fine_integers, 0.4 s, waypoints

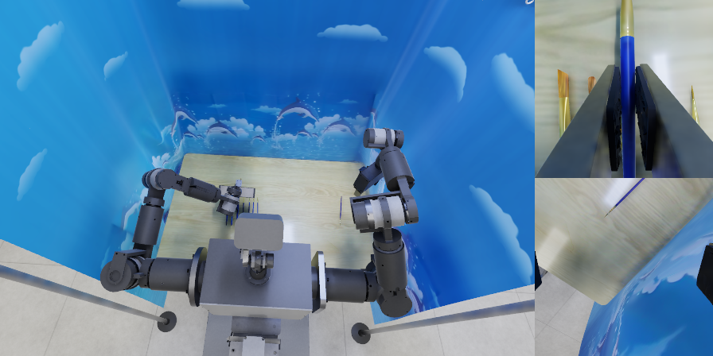R 382 -392 322, 1 -1 -100, 64 -77 2, 86. L 478 128 52, 47 4 -88, 0 -100 -5, 7. Camera -176 -17 1273, 52 1 -85, 5 -100 2
38226,-39166,32225,29346,10697,110,8600,47772,12843,5187,-30033,208,-7530,697

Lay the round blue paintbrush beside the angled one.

38200,-39166,32224,29346,10696,113,8600,42214,19473,5311,-29089,-223,-7263,0
